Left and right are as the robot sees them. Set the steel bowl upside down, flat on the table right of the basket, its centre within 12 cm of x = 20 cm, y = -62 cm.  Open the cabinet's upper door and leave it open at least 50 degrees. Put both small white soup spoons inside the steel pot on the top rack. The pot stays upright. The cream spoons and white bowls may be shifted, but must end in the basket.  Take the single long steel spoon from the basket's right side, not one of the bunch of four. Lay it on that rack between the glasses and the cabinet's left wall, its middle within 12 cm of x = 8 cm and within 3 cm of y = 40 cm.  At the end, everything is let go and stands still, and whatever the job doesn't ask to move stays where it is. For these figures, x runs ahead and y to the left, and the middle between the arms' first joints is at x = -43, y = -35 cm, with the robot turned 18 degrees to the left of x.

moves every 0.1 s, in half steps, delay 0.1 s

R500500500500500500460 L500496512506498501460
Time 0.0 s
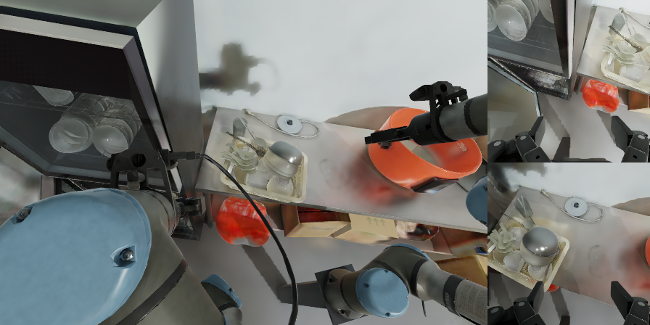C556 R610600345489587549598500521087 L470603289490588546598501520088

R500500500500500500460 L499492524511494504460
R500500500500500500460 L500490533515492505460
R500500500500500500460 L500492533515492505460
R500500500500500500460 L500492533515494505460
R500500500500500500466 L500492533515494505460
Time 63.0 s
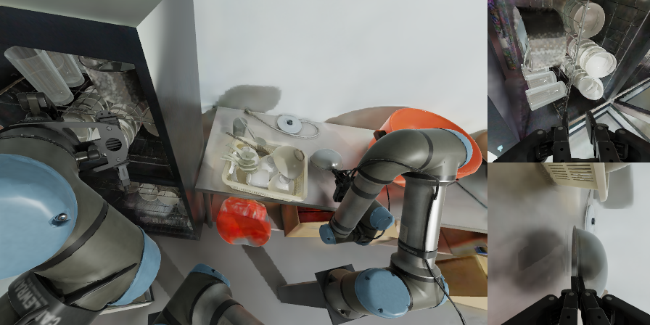C556 R632690375486539591494408538003 L421574315449550570509584446026

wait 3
R500510498498500500497
R501520496
R501526494496500499497
R501524496
R501520496496500499497
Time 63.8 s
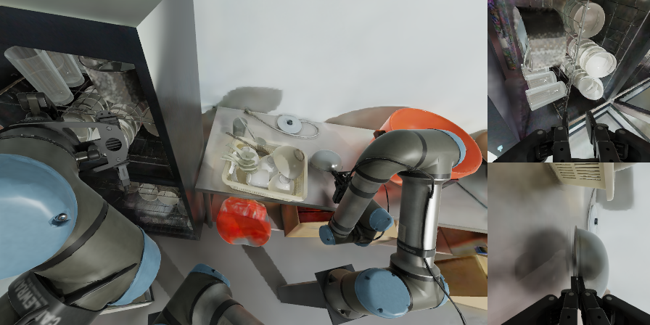C556 R632693374486540591494408539003 L421574315449550570509584446026

R501520494496500499497
R501516494
R501518494496500499497
R501514494496500499497
R501514494
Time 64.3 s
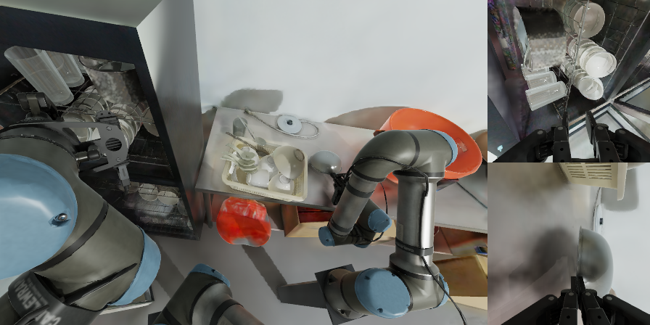C556 R632697373486542590494409541003 L421574315449550570509584446026

R501514494496502499497
R501514496
R501512496496500499497
R501510496
R498508498
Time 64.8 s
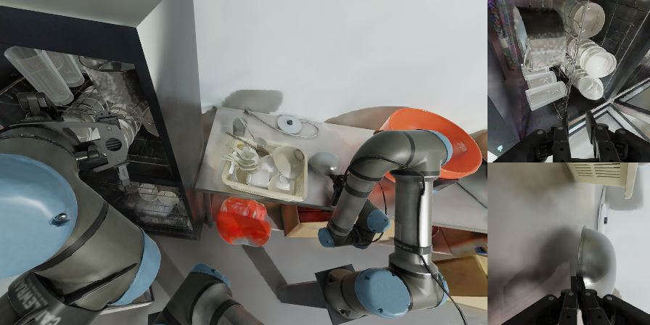C556 R632699372487544589493410543004 L421574315449550570509584446026

R500506500498500500497
R500508498
R500508498
R500506498
R500506500498500500497
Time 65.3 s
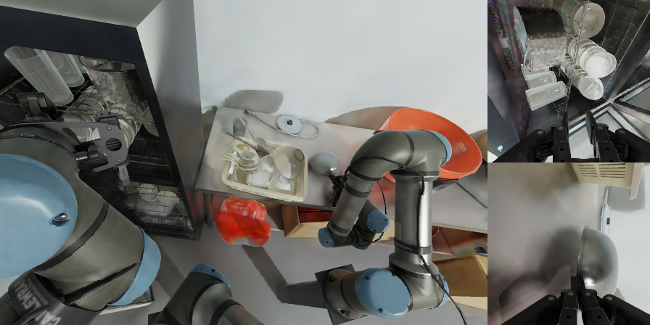C556 R632701372487545588493411544004 L421574315449550570509584446026

R500508500
R500508498
R500506498498500500496
R500506498
R500508498
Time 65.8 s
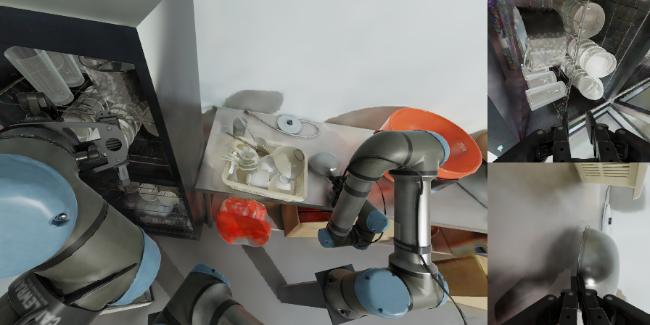C556 R632702372487546588493411545004 L421574315449550570509584446026

R500506498498500500496
R500506498
R500504500
hold
hold
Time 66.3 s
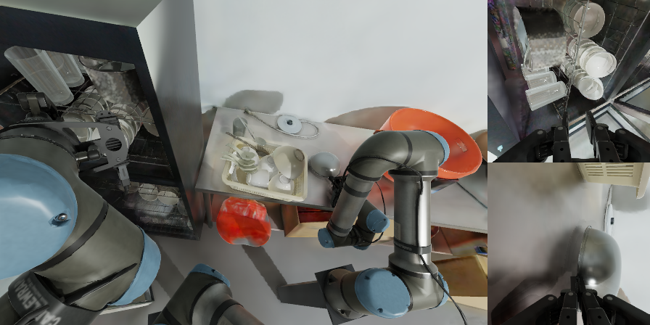C556 R632703372487547587493412546004 L421574315449550570509584446026

hold
R500502500500502500514
R500502500500502500512
R500502500500500502512
hold
hold
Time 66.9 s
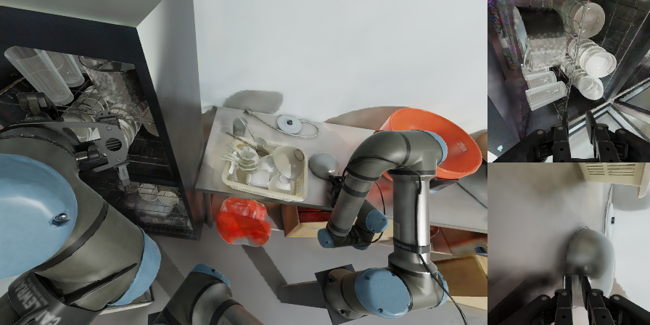C556 R632703372487547587493412546016 L421574315449550570509584446026

hold
hold
hold
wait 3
R499488496498500500500
R500476492496500499500
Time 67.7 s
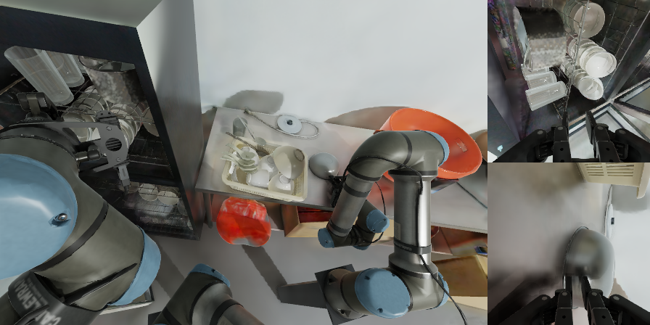C556 R632703372487547587493412546016 L421574315449550570509584446026

R500478492
R499480494494500499500
R499478494492500498500
R500468492490500498500
R500468492492500498500
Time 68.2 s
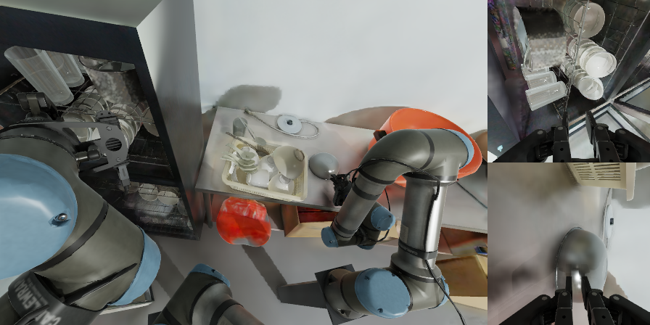C556 R632698370487550586493413550016 L421574315449550570509584446026

R500468492492500498500
R499468494492500498500
R499474494492500498500
R499476494492500498500
R499474494492500498500
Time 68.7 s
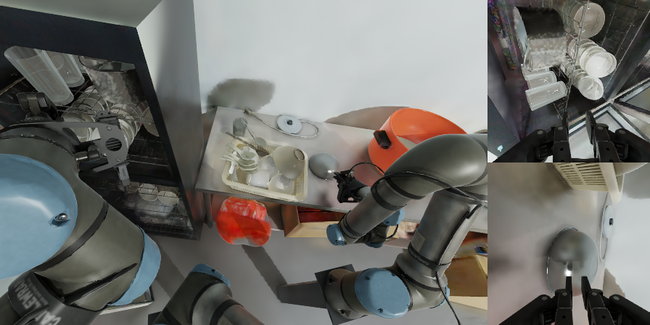C556 R632691369487555582492417555016 L421574315449550570509584446026

R499468494492500498500
R499468494492500498500
R499470494490500498500
R499470494490500498500
R499468496492500498500
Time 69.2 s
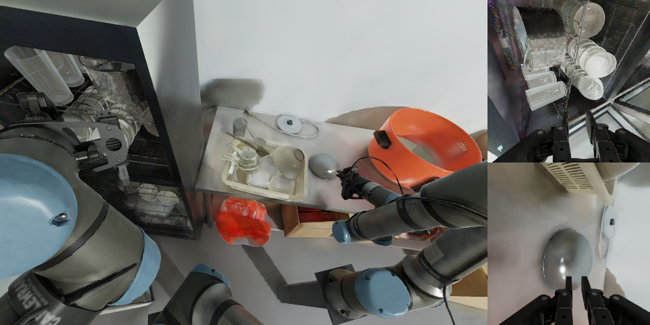C556 R632684367488561578491421561016 L421574315449550570509584446026

R499472496494500499500
R499472496492500498500
R499472496492500498500
R499466496490500498500
R499468496490500498500
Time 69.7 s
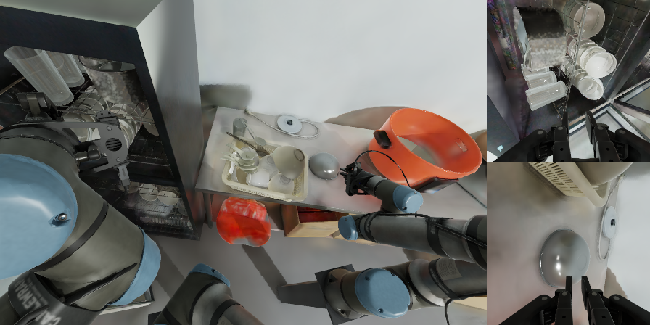C556 R632677366489566574490425566016 L421574315449550570509584446026

R499466496490500498500
R499470496492500498500
R498480498
R500492500
hold
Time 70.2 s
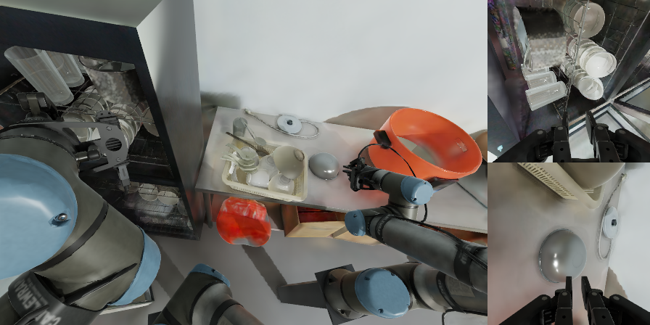C556 R632671365490571570490429570016 L421574315449550570509584446026

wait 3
L502502500498502502500
L506506501495504505500
L512512502490510510500
L518518503487514516500
L522524502482520521500
L528528503479524526500
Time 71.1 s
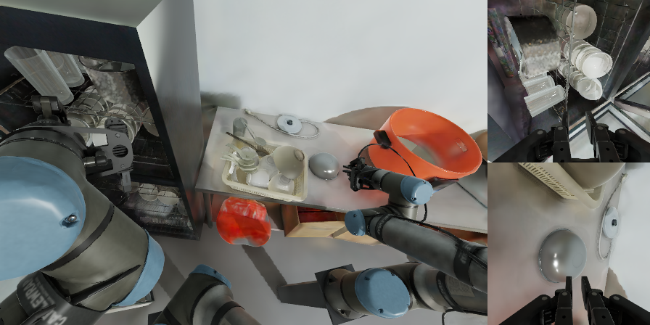C556 R632671365490571570489429570016 L422576315449551570502581442026

L532532502473530531500
L536538503471532535500
L538540501470534539500
L540544502470536541500
L543544500467540542500
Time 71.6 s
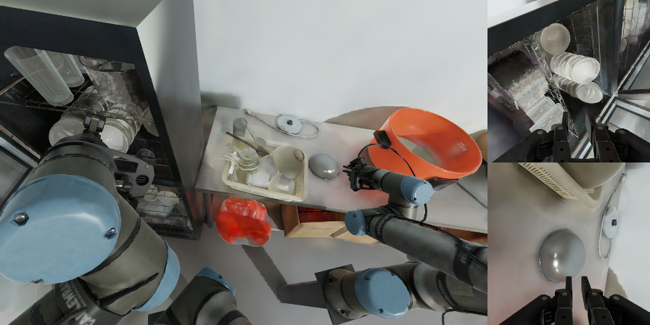C556 R632671365490571570489429570016 L430585316452553570465562429026

L543546498467540544500
L543546498466542546500
L541546498468542547500
L542544496469542545500
L540542496471540543500
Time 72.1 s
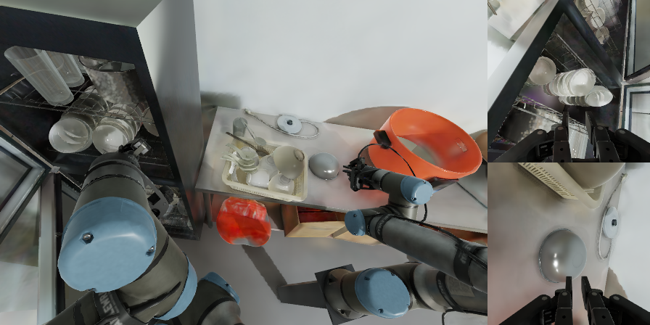C556 R632671365490571570489429570016 L440595315456555571427524436026

L540540494473538542500
L536538495476536540500
L534536494477532536500
L527532495479530533500
L525528495482526529500
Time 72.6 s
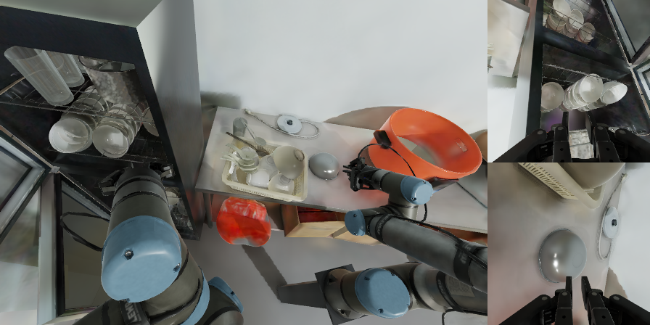C556 R632671365490571570489429570016 L448604314459557571410487458026

L519522496487522524500
L515516497491516517500
L509510498494510509500
L504504499497504504500
hold
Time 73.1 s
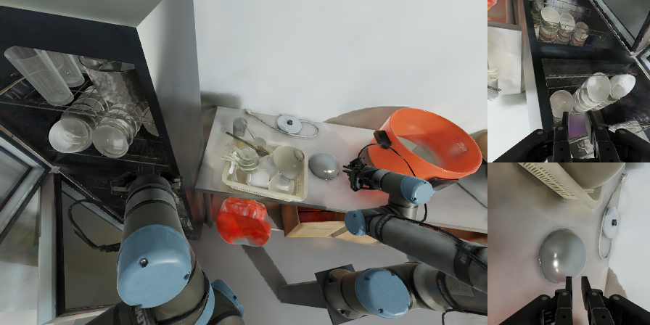C556 R632671365490571570489429570016 L451607313460557572408471472026

hold
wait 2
L502502500500502502500
L506506503496506507500
L509512506491512513500
L514518511486520520500
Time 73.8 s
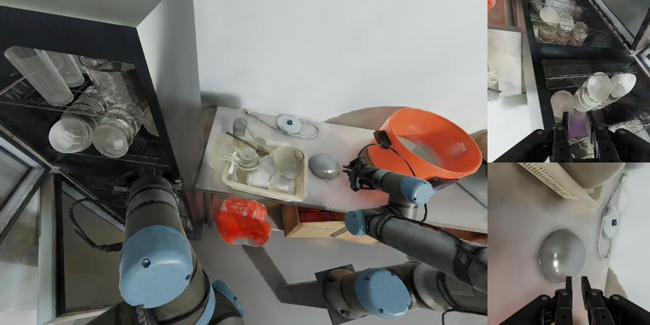C556 R632671365490571570489429570016 L452608314461557572409468475026

L518522514483526525500
L525528517482532531500
L529530518479536535500
L533536519478542539500
L535536517475546542500
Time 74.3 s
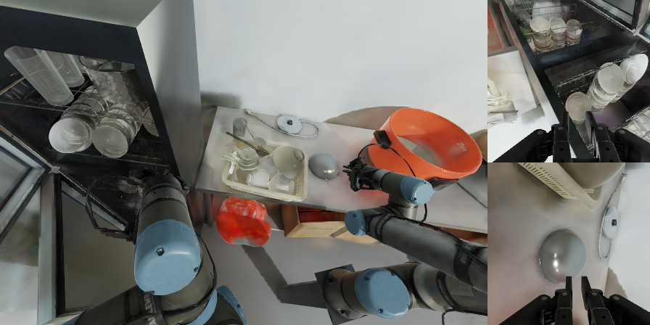C556 R632671365490571570489429570016 L457614317464559573415447501026

L539540518477548544500
L544540517477548544500
L544542515477548544500
L544540513477548544500
L544540513479548545500
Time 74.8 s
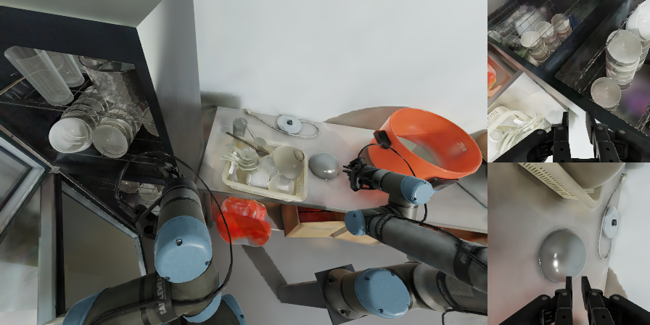C556 R632671365490571570489429570016 L466622321471561574446426540026

L543538510481546543500
L542536506484544540500
L538532503485540536500
L532528502488534530500
L526524503491528527500
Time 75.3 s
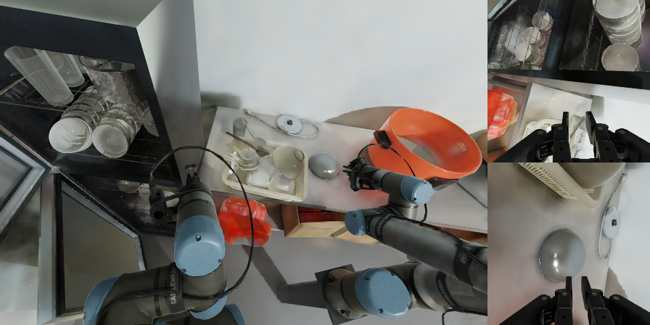C556 R632671365490571570489429570016 L476630322478563574488423562026

L520518502494522519500
L514510501496514511500
L506504499497506504500
hold
hold
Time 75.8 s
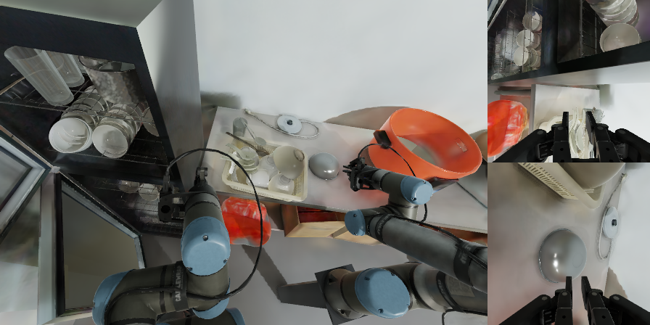C556 R632671365490571570489429570016 L479634323480564574505425566026

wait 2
L500498502500500502500
L501502504499504506500
L504506511496510509500
L507510516495518515500
L512516523492522519500
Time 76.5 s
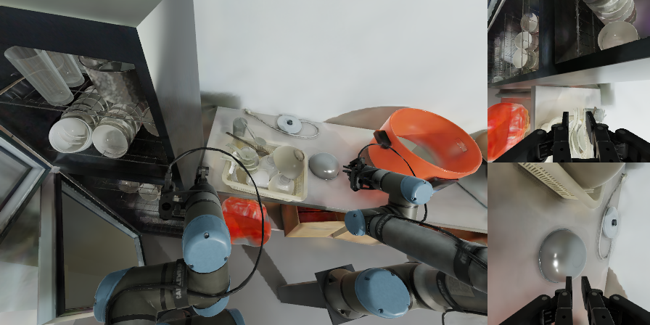C556 R632671365490571570489429570016 L479634323480564574509426566026

L513518527491528523500
L516522532491532527500
L518526534490536531500
L521530537490540533500
L523534537487542534500
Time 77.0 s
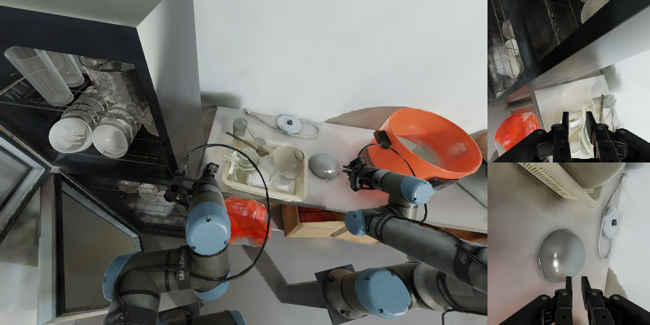C556 R632671365490571570489429570016 L483639330485566574540436565026

L527536540487546536500
L529540540488548538500
L529544540488550538500
L531548539490552539500
L531550539490552539500
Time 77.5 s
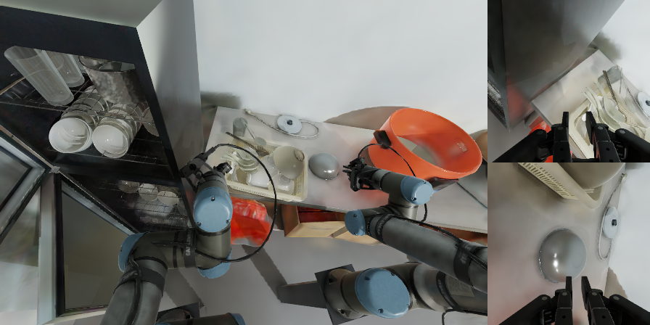C556 R632671365490571570489429570016 L489648339492569572577459548026

L532552537490552539500
L532552533491550537500
L533552531491550535500
L531552527493548533500
L530550526494546531500
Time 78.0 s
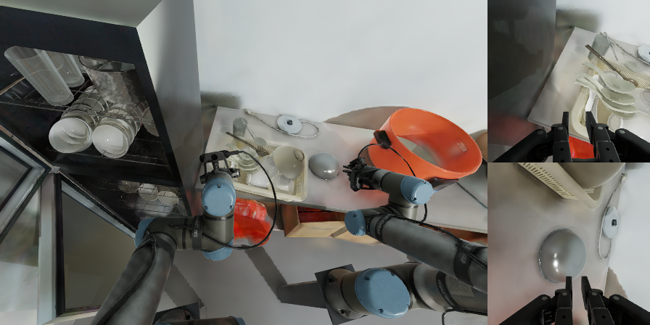C556 R632671365490571570489429570016 L495659347499573568598488514026

L528548522496544530500
L527544520495540526500
L524542515495534524500
L520536512496528520500
L517530509499524516500
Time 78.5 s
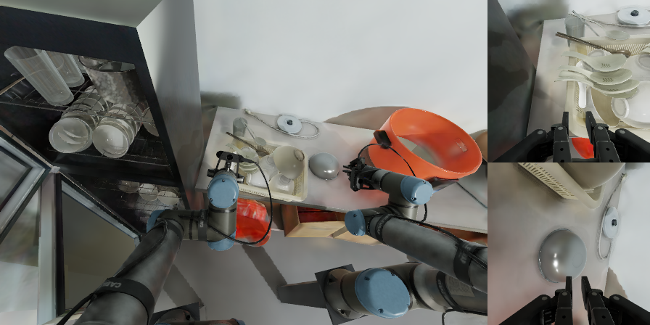C556 R632671365490571570489429570016 L501669351504576565599508485026

L513522507500518510500
L509514504499512506500
L504506501
hold
hold
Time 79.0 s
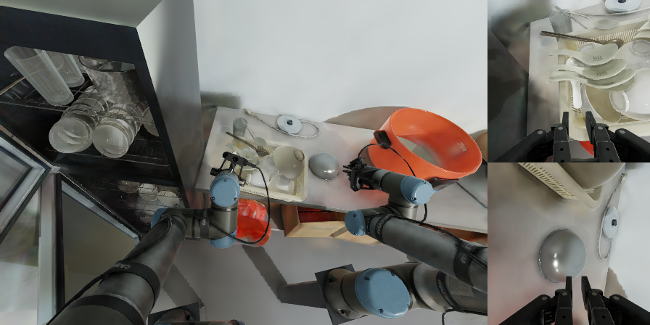C556 R632671365490571570489429570016 L503673353506577564595516472026

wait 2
L502508509500498500493
L505514515500498500493
L508518520500498500493
L507518518
L507516518
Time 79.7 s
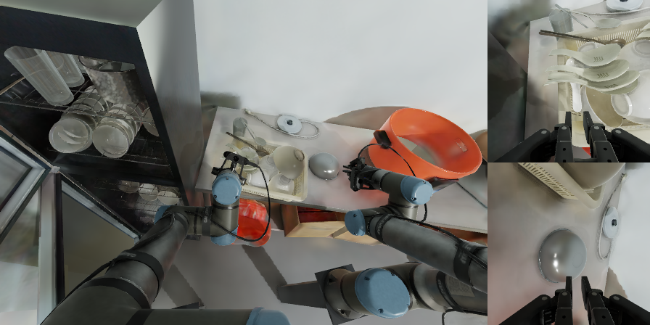C556 R632671365490571570489429570016 L504675355505577563595515473019

L505516515
L506510511500498500500
L504510511
L502510511
L502512511
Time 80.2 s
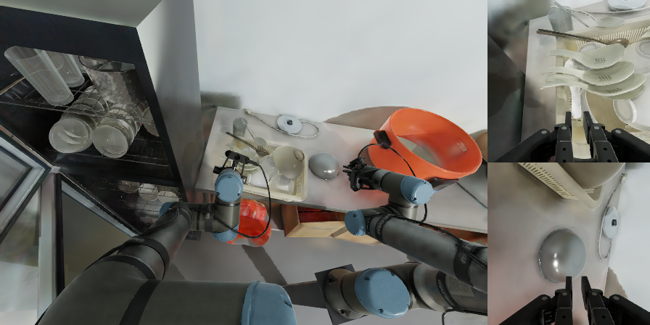C556 R632671365490571570489429570016 L505678358505577563595516474019

L502510509
L502508509
L502506509
L501506506
L501504504
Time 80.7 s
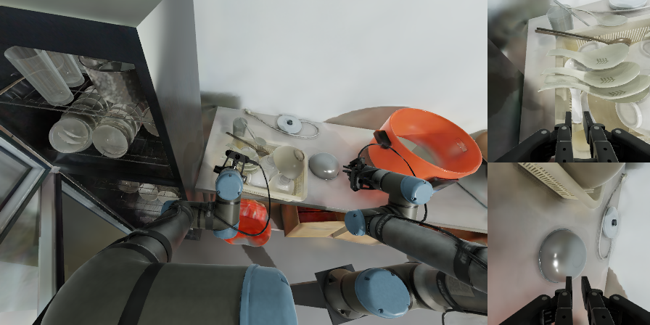C556 R632671365490571570489429570016 L505680360505577563595516474019

L501506504
L501506504
L501506506
L501504504
L501504504
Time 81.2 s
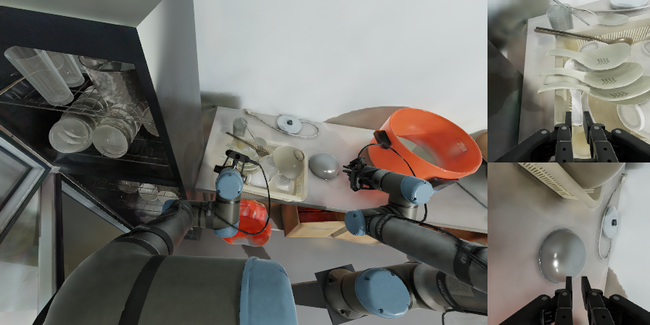C556 R632671365490571570489429570016 L505681361505577563595516474019

L501504504
L501504504
L501504504
L501504504
L503504505
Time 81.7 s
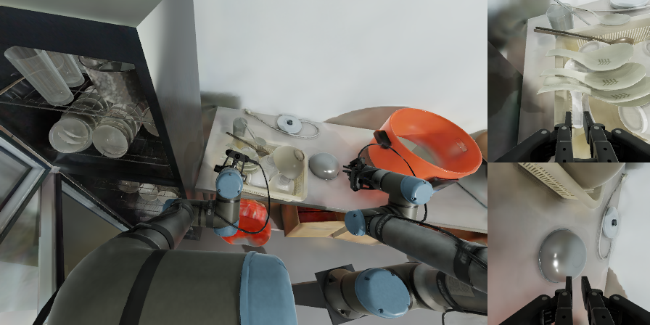C556 R632671365490571570489429570016 L505682362505577563595516474019

L503504505
L503504505
L502504502
L502502502
L500502502
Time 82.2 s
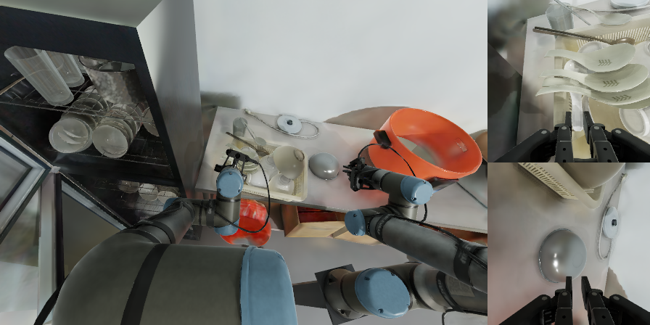C556 R632671365490571570489429570016 L505682363505577564595516474019

L500502500500500500481
L500502500500500500481
L500502500500500500482
L500502500500500500485
L500502500500500500485
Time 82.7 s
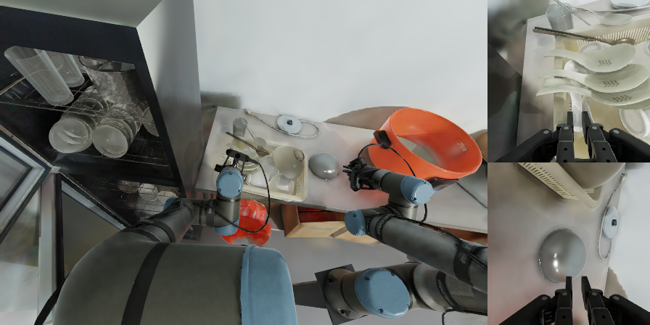C556 R632671365490571570489429570016 L505683363505577564595516474015

L500500500500500500485
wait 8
L500494498
L499490496496500501490
L498484491493500503490
L498482491491500502490
L497478485485500505490
L498476481478500506490
L499480485485500505490
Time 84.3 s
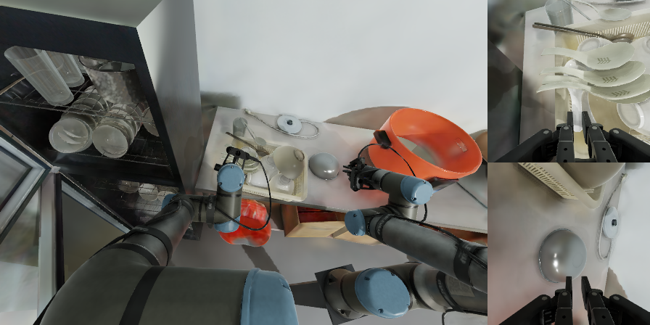C556 R632671365490571570489429570016 L505680360503582557595515473015

L499482485481500504490
L498482481474500507490
L497482485476500506490
L497484483480500506490
L498486481478500506490
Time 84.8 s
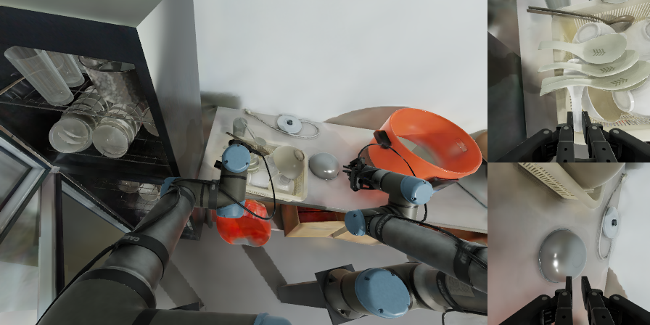C556 R632671365490571570489429570016 L504677356499591541594515470015

L497478475475502513490
L497478475478502516490
L499484484489502512490
L497484483497500516490
L495482483504498519490
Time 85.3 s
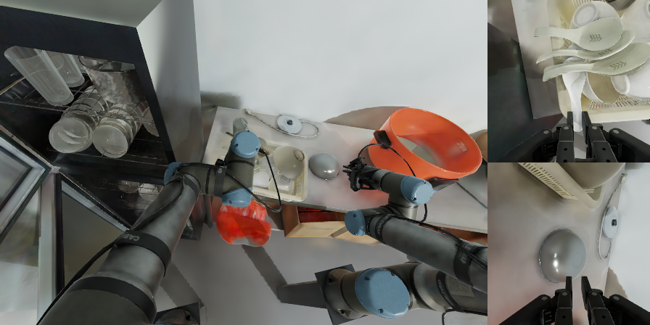C556 R632671365490571570489429570016 L503673351491596527593518467015

L495484483504498519490
L496484487507498518490
L496484491506500520490
L496480489508498524490
L496480491506498524490
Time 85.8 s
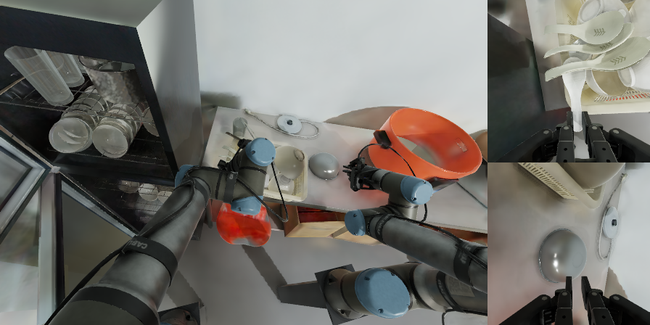C556 R632671365490571570489429570016 L502670348475592531589534469015

L494478491509500518490
L489474492511502514490
L486470489514502513490
L491478492508502510490
L491480492509502496490
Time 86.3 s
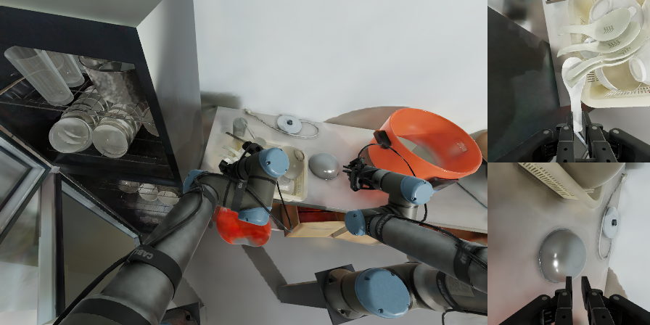C556 R632671365490571570489429570016 L500665345463585537583548472015

L489480494510504482490
L487476493511504478490
L487476493510504480490
L487474491510504480490
L487476491510504480490
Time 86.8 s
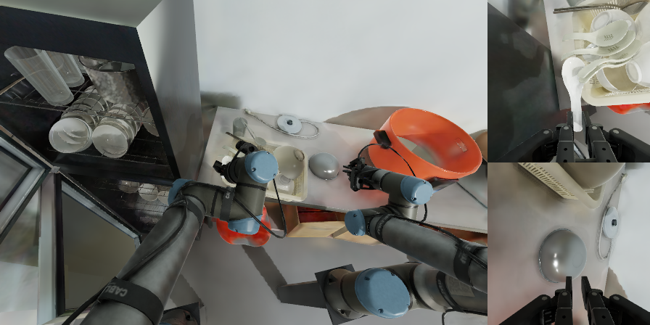C556 R632671365490571570489429570016 L498660344475586544588540473015

L493486496507504487490
L498496500
hold
hold
hold
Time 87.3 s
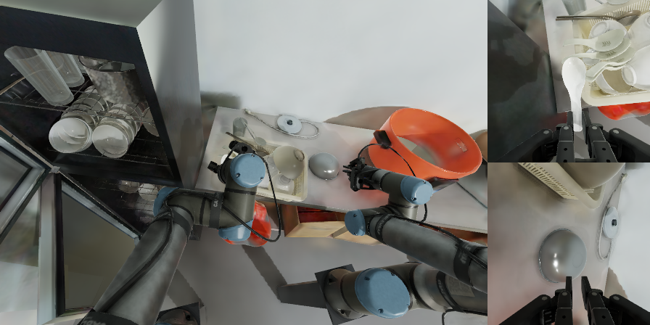C556 R632671365490571570489429570016 L496658343482586548590534473015

L498490500504496499490
L491470496516488493490
L482440488531476486490
L474412477548464475490
L470390464561458467490
L465378450569454459490
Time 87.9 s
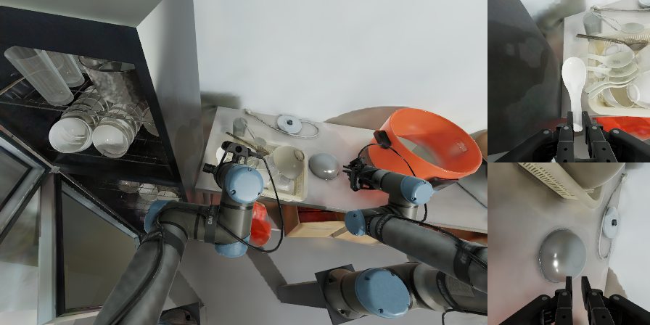C556 R632671365490571570489429570016 L493646340481576562596528495015

L462374435574454453490
L460374421575456450490
L464384411575464450490
L469398408570470453490
L474418413561478457490
